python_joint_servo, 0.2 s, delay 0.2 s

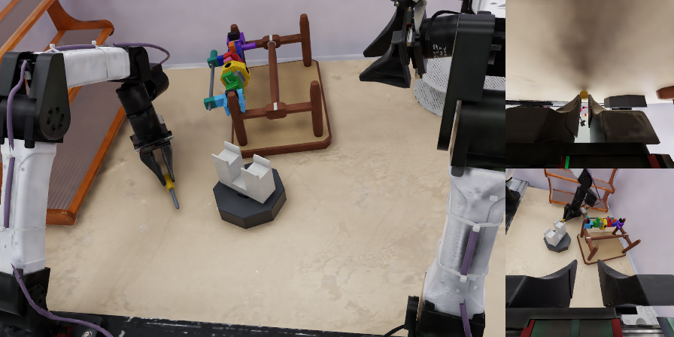R joints -12 107 97 -80 -78 -106, 383 -221 252, 20 96 -20, 96 -14 25, 42. L joints -10 136 107 -77 15 -37, 341 180 20, -34 -20 -92, 49 -87 1, 14. Camera -250 -196 701, 65 21 -73, 14 -98 -16
right.servo_j([-0.217, 1.866, 1.687, -1.402, -1.369, -1.843])
right.gripper.move(0.042)
left.servo_j([-0.175, 2.381, 1.863, -1.347, 0.258, -0.644])
left.gripper.move(0.014)

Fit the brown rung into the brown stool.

left.servo_j([-0.175, 2.401, 1.861, -1.392, 0.275, -0.638])
left.gripper.move(0.000)
